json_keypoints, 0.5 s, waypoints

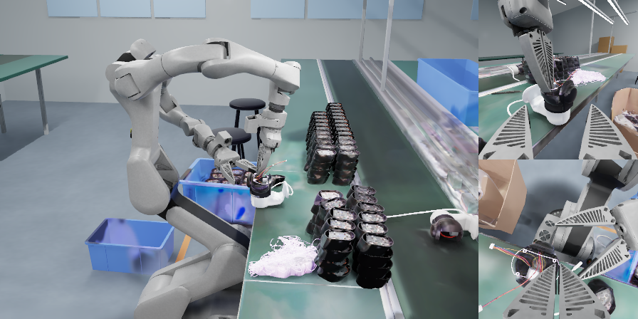R 431 -86 117, -22 3 -98, -32 94 9, 4. L 384 -69 82, 64 -73 -25, -76 -66 -1, 112. Camera 530 -1766 776, -10 93 -34, 99 10 0
{"right": {"points": [457.0, -88.6, 233.7, 434.9, -96.8, 115.4, 427.3, -74.3, 117.7]}, "left": {"points": [307.7, 19.0, 111.8, 334.0, -112.0, 81.6, 434.0, -25.3, 82.5]}}

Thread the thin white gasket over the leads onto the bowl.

{"right": {"points": [457.8, -88.8, 231.9, 434.9, -95.9, 113.7, 427.7, -73.9, 116.1]}, "left": {"points": [307.7, 19.3, 113.5, 333.8, -112.4, 84.0, 434.8, -24.2, 84.4]}}
